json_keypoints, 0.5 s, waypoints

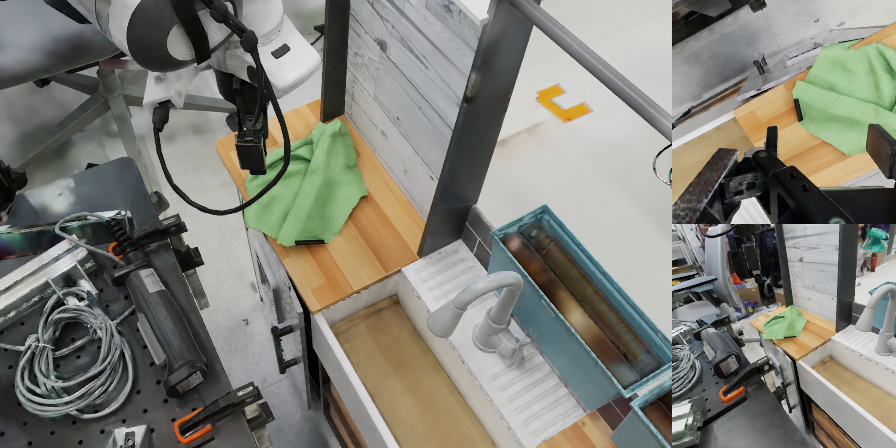R 475 152 365, -1 2 -100, 38 92 2, 67. Camera 347 -367 985, 23 50 -84, 91 -42 0
{"arm": {"points": [476.2, 149.2, 484.9, 458.8, 112.1, 364.0, 492.1, 192.1, 365.8]}}

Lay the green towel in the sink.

{"arm": {"points": [551.6, 221.3, 368.4, 527.3, 189.1, 248.4, 576.0, 253.2, 248.3]}}
